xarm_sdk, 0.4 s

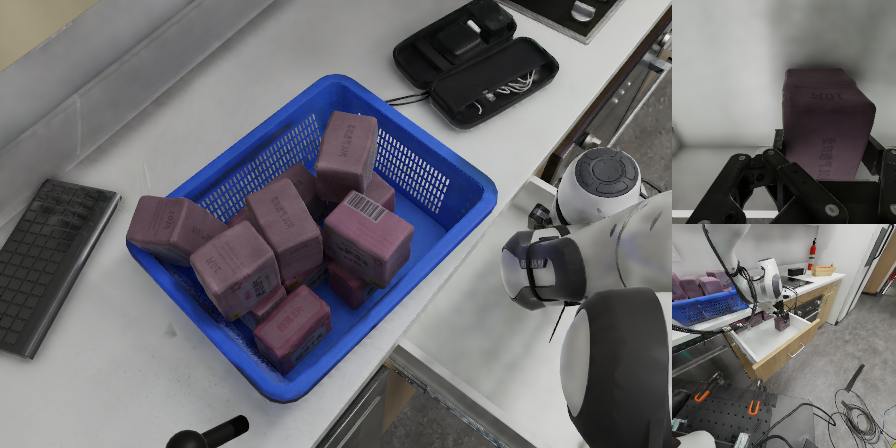R 632 -122 -90, 20 -15 -97, 61 79 0, 63. Camera 146 204 851, 49 5 -87, 3 -100 -4
arm.set_servo_cartesian([631.7, -122.3, -90.2, 179.9, 14.6, 142.2])
arm.set_gripper_position(659)

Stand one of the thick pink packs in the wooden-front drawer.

arm.set_servo_cartesian([632.8, -122.9, -90.9, 179.7, 14.6, 142.1])
arm.set_gripper_position(237)
